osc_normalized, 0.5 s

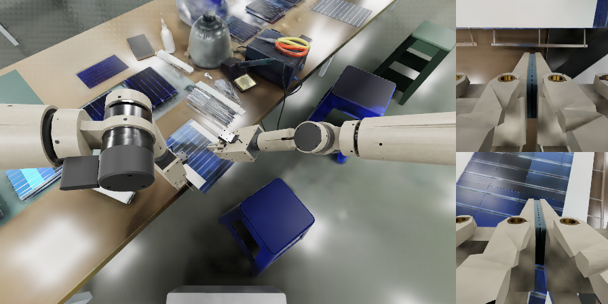R 677 46 20, 33 63 -71, 89 -46 0, 0. L 560 134 21, 0 0 -100, -66 -75 0, 0. Base. Head 0 62. Camera 382 0 542, 47 0 -88, 0 -100 1

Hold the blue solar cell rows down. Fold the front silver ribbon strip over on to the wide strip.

[0.000, 0.000, 0.000, 0.000, 0.000, 0.000, 1.00, 0.015, -0.007, -0.015, 0.000, 0.000, 0.000, 1.00, 0.000, 0.000, 0.000, 0.000, 0.000]
